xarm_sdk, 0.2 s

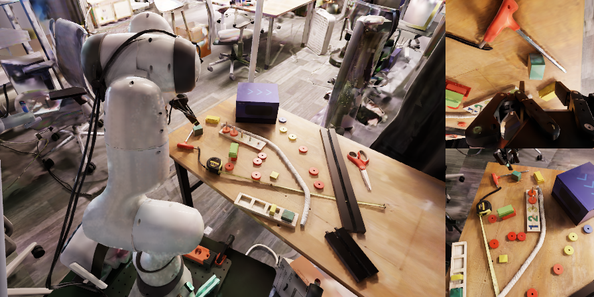R 574 270 83, 35 -25 -90, 59 81 0, 49. Camera -183 -295 781, 64 36 -68, 48 -88 -1
arm.set_servo_cartesian([573.7, 270.4, 82.9, 179.7, 25.5, 143.7])
arm.set_gripper_position(501)

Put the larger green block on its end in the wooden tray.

arm.set_servo_cartesian([574.6, 273.4, 77.8, 180.3, 25.0, 143.9])
arm.set_gripper_position(496)
